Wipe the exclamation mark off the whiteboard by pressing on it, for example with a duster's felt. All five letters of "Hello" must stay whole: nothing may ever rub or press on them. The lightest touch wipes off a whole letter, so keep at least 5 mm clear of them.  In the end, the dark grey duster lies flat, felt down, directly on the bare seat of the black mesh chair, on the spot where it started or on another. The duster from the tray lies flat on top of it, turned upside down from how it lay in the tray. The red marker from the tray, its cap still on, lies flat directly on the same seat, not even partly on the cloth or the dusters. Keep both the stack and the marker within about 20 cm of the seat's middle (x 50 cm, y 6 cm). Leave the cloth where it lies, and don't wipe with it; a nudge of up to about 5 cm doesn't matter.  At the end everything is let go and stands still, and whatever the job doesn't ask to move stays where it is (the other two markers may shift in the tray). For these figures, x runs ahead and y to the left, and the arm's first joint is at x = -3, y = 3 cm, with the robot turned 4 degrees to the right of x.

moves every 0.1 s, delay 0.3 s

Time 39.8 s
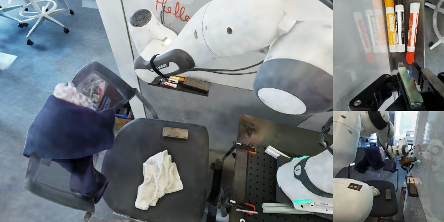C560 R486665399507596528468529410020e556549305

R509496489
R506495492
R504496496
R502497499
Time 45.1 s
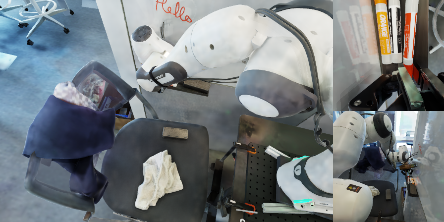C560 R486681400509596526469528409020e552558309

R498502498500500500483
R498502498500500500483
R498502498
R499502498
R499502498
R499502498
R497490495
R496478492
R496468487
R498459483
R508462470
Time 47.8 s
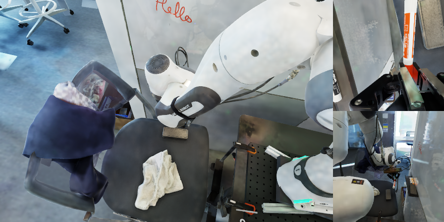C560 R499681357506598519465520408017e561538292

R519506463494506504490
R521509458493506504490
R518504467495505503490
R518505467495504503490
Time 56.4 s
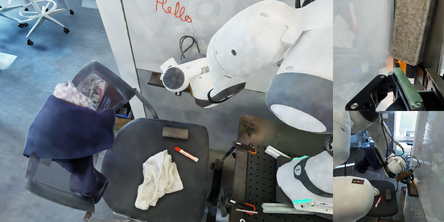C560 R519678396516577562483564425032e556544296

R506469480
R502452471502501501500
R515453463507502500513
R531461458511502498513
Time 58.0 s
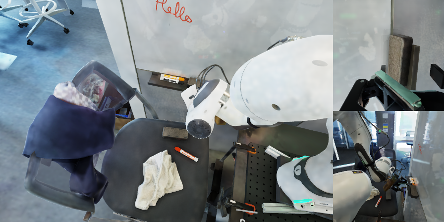C560 R541669373521556580489583445076e562535271

R514490496507500502500
R513490495507500502500
R513491495506500502500
R511491496505500502500
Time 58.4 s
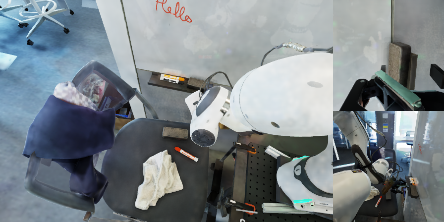C560 R545670371522552583490586449076e561536267

R508491498505499502500
R506490499504499502500
R504490500504499502500
R504490500503500503500
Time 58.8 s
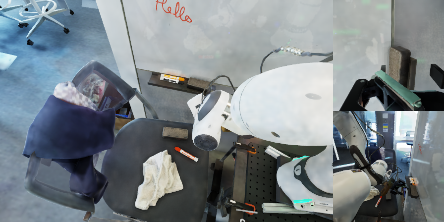C560 R548670370523549584490587452076e561537265

R504490499503500503500
R504492498502500503500
R503494498
R502496497
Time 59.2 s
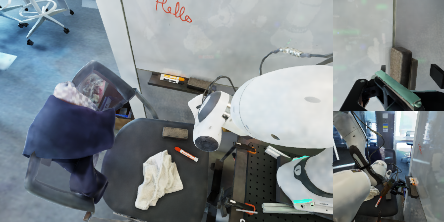C560 R548669370522548585491588453076e561537265

R501497498
hold
hold
hold
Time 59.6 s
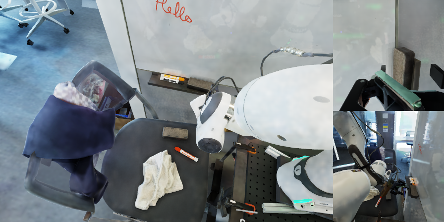C560 R549668369521546586489589455076e563536264

hold
hold
hold
hold
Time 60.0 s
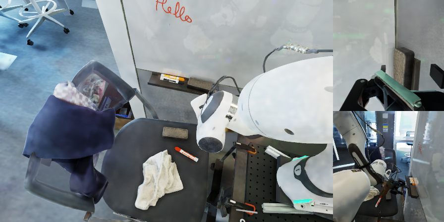C560 R549667369521547586488588454076e564534265

hold
hold
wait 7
R498501501
R498501501
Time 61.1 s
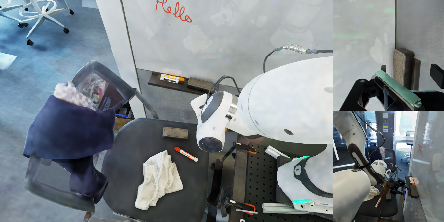C560 R549667369521547586488588454076e564534265

R498501501
R501506502507499498500
R503512504514499497500
R506517506521498496500
R507521507525498496500
R508523508527498496500
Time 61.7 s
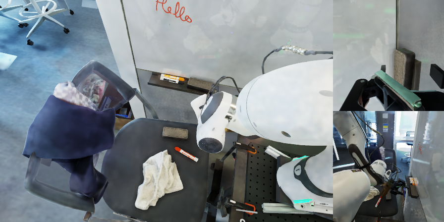C560 R550668369521545587490589456076e562537264

R508523509528498496500
R508521513526498497500
R507519517524497498500
R507513525518498500495
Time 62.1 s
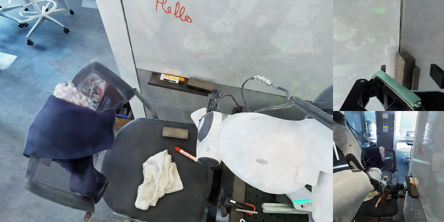C560 R552672370521525594497597475076e553551256

R506508530512499501495
R505504531507501503495
R503500522504501504500
R501498519503501504495
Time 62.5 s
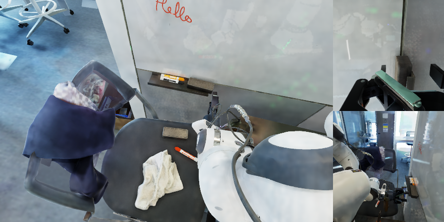C560 R554678374519504598503600495073e545571250

R500497516502500504495
R500498515501499504500
R500499515501499503500
R501500514500499503500
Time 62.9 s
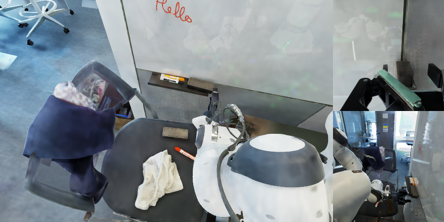C560 R556679381520500598503600499068e542578252

R501501514500499504500
R501501514500499504500
R501501512500499504500
R500501509500499504500
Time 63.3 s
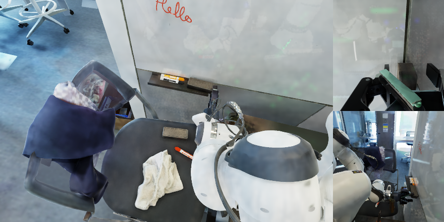C560 R556678384520499598503600500065e542579254

R499501506500499504500
R499501504499499504500
R499500504499499503500
R500499503
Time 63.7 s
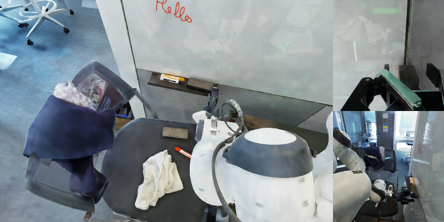C560 R557678386520499598503600501065e541580256

R500499502
hold
hold
hold
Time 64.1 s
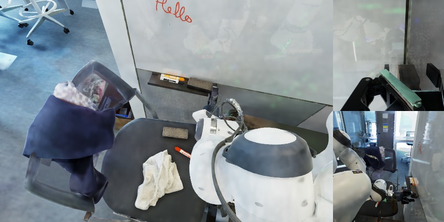C560 R556678387520500598501600500065e541580256

R501499499500500500460
R501499499500500500460
R501499499500500500460
R501499499500500500460
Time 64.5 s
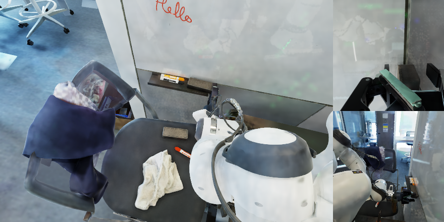C560 R556679387520500598500600500065e541580256

R501499499500500500460
R501499499500500500464
R500500499500500500470
R500500499500500500470
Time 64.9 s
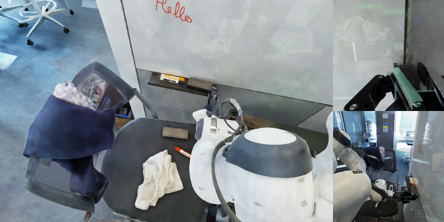C560 R556678388520500598500600500033e541580256

R500500499500500500470
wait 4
R503495496
R507490493
R502475487
R495460483498500501490
R483460474494500501490
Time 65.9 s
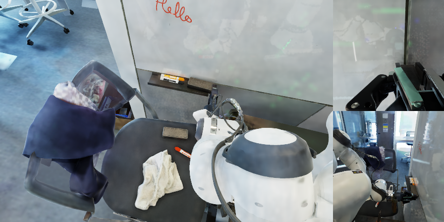C560 R557678387520500598500600500030e541580255

R476465467490501501490
R474474463487503501490
R472481463486503499490
R471485464485504496490
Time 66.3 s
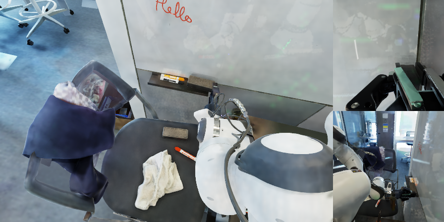C560 R554670383517500599499600500030e544573251

R472487466486504495490
R469489467487503491490
R467490469488502489490
R465492470488501487490
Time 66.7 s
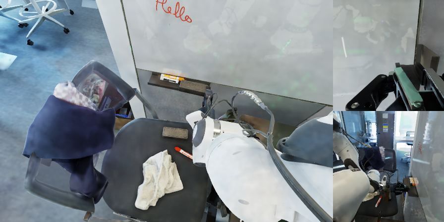C560 R544666373516512598499599488030e551557250

R461494471488501486490
R459494472489501485490
R458494473489501485490
R471495482488495467490
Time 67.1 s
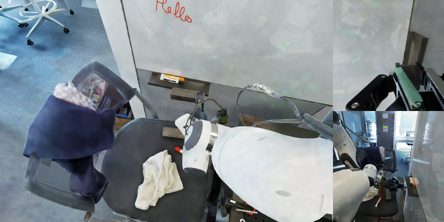C560 R534665364516523596509597476030e556547253

R484496491486489448490
R495496499485484435490
R500496502484482428490
R499495502484481428490
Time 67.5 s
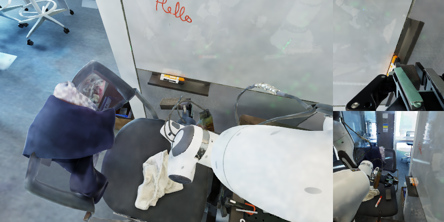C560 R523665356516529594532589467030e559543255

R497494502488485446490
R495493501488484445490
R495493501487481439490
R495493501485479431490
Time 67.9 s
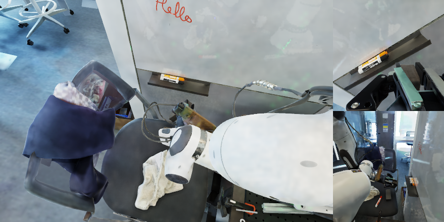C560 R523665355519530593584544469030e558542259

R495493502485478430490
R495493503488484447490
R496493503488484445490
R496493502487482439490
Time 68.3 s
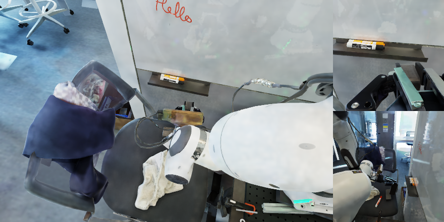C560 R523665355519530593598483486030e558541262

R496493502486479433490
R495494502489484449490
R488505496490489464490
R481517490490492475490
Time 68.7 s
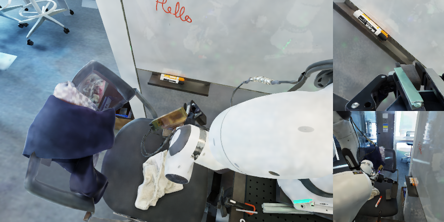C560 R523665355519530593572431508030e559540265

R477524487490494480490
R475533485489495482490
R475539486489496483490
R477540487489497484490
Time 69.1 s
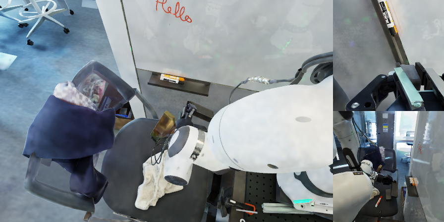C560 R520667353517533593539411524030e558540267

R482532491492499487490
R485529493493499488490
R486526493493500489490
R487524493493500490490
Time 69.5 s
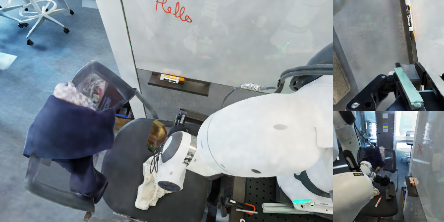C560 R514675348516539591525409534030e555544268

R488522494493500491490
R490520495494501492490
R493518496494501493490
R494517496495501494490
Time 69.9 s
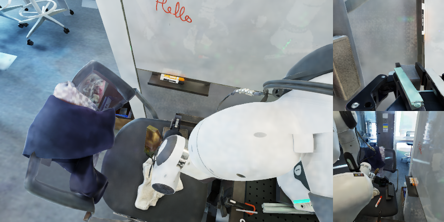C560 R510681346516541590516409539030e552548268

R494517496495501494490
R494517496495501494490
R495516496495502494490
R496513498496502495490
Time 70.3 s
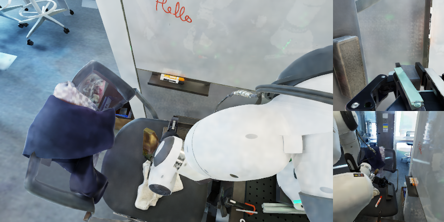C560 R508684345516543589512410542030e550550269

R498511499496502496490
R499510499497503496490
R499509499497503496490
R499509499497503497490
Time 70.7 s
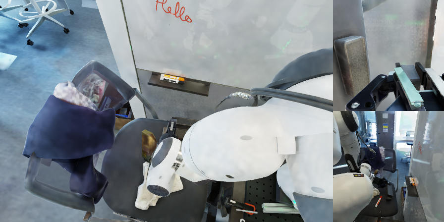C560 R507686344516544588509410543030e549551269

R499507500498502497490
R500504500
R500502500
hold
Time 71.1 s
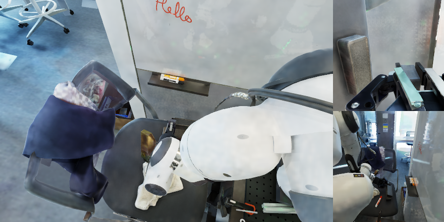C560 R507687343518546587508411545030e549552269

hold
R501498500
R501498500
R501498500
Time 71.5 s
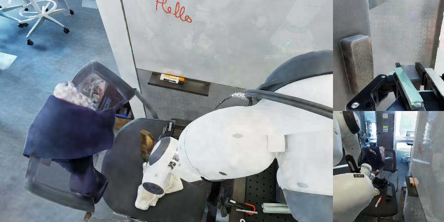C560 R506689344520546586507412546030e548553270

R501498500
R501498500
R501498500
hold
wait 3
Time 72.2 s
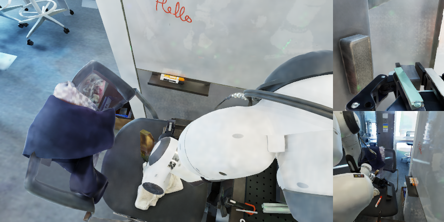C560 R507688344520546586507411546030e548553270

R488508501
R476516503
R469522505
R468527507
R471529509
R475527508
R479524507
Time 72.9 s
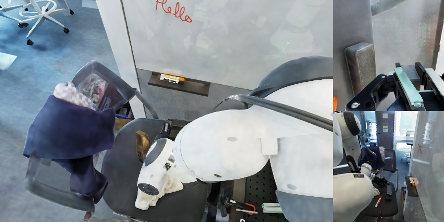C560 R501690343519546586508411546030e546556270

R482519506
R487515505
R491513504
R493513503
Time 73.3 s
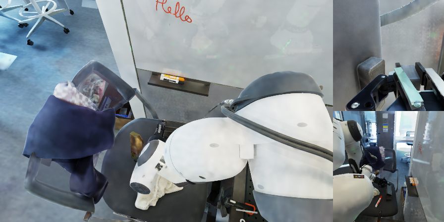C560 R495696345519546587508411546030e543564271

R495514503
R495515503
R496515503
R496513503
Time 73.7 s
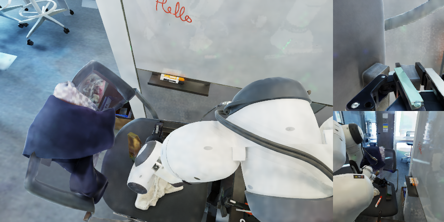C560 R492699345519546587507411545030e541568271

R497510502
R497508502
R498506502
R498505502
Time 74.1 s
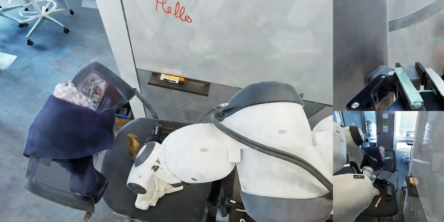C560 R492701346519546587507411545030e540570272

R499505502
R499505502
R499504502
R499502501
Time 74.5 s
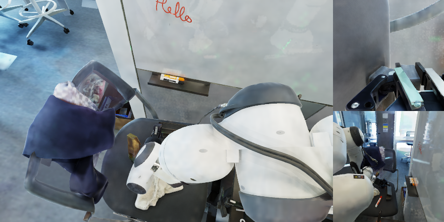C560 R491702346520546587507411545030e540571272

hold
hold
hold
hold
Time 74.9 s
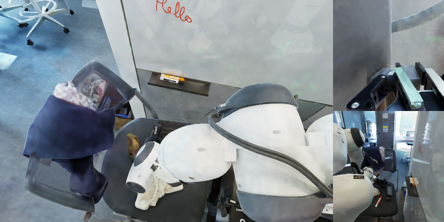C560 R491703346520546587507411545030e540572272

hold
R501500499500499500540
R501500499500499500540
R501500499500499500540
R501500500500499500540
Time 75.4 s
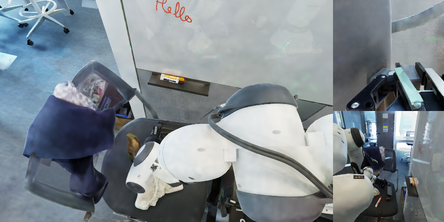C560 R491703346520546587507411545030e540572272

R501499500500499500540
R501499501500499500534
R501499501500499500526
R501499500500499500517
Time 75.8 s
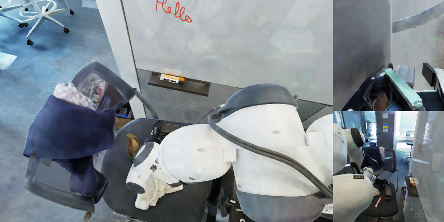C560 R491703346520546587507411546058e540572272

R501499500500499500508
hold
hold
R499498500
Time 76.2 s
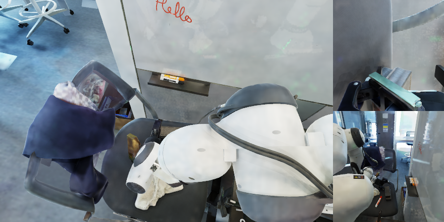C560 R491703346520546587507411546088e540572272

R498498500
R499498501
R499498501
R500498501
R494498497
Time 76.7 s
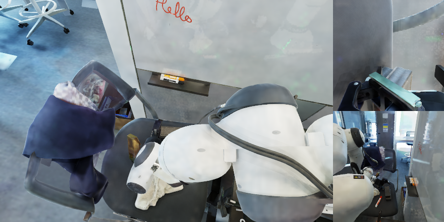C560 R491704346520546587506411546088e540572272

R487497493
R484486482
R483476472
R495463468
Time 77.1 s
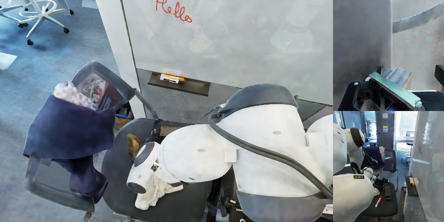C560 R491703346519546587506411546088e540572272

R509455467500503499500
R528450472499504498500
R541447477499504498500
R537460484498504498500
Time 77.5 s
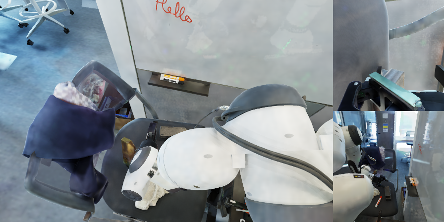C560 R486697340516546588507411545088e542567269

R528474490499504499500
R518487495499504499500
R511495497500504499500
R507499498500503499500
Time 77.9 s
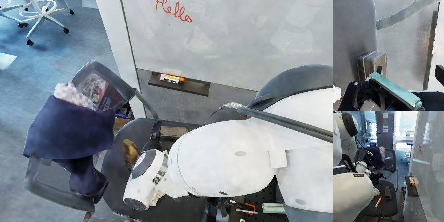C560 R492684334516546587506411546088e547555267

R505500498501503500500
R503499498500503500500
R502500498
hold
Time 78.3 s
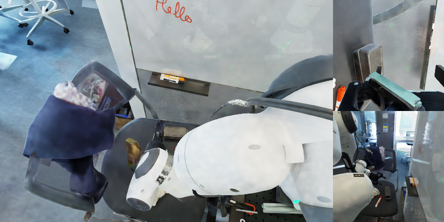C560 R495682333517546587506411546088e549552267

hold
R498500501
R497500501
R497500501
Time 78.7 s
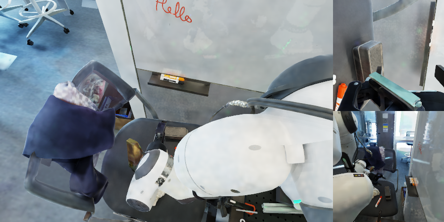C560 R496682332519546587506411546088e549551267

R498500500
hold
hold
hold
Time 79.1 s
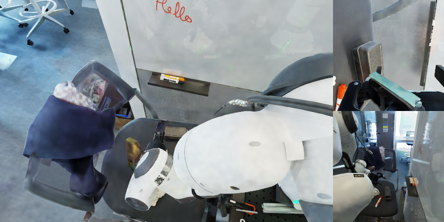C560 R496682333520547586507412546088e549551268

hold
hold
hold
hold
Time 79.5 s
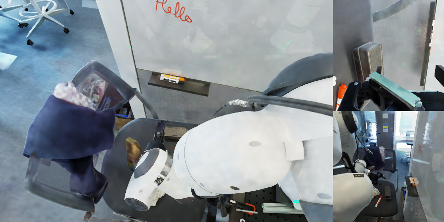C560 R496682333519547586507412546088e549551268

hold
hold
hold
hold
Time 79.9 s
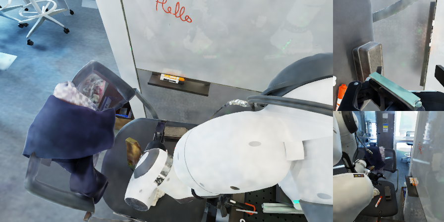C560 R496682333519547586507412546088e549551268

hold
hold
hold
hold
